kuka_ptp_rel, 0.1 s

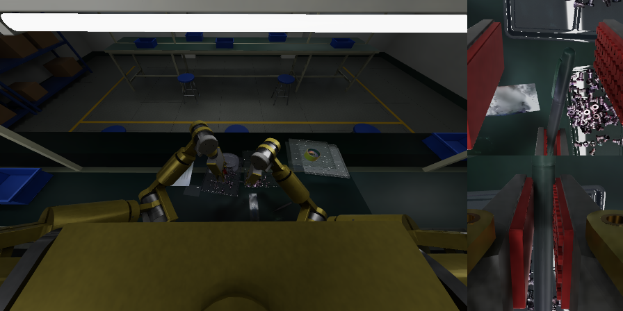R joints -81 114 -140 98 -3 -114 -25, 360 -79 126, 2 17 -99, -98 22 2, 8. L joints -112 -113 142 -93 -14 116 -146, 373 46 181, -3 -20 -98, 99 -12 -1, 40. Torso joints 348. Base. Camera 63 1 836, 56 -1 -83, -1 -100 0

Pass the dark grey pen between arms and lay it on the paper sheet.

R: PTP_REL {A1 0.76, A2 0.53, A3 -0.87, A4 -1.23, A5 0.82, A6 1.06, A7 -0.47}
R: GRIP(2.5)
L: PTP_REL {A1 -0.21, A2 0.33, A3 0.23, A4 0.00, A5 -0.35, A6 -0.11, A7 -0.19}
L: GRIP(39.7)
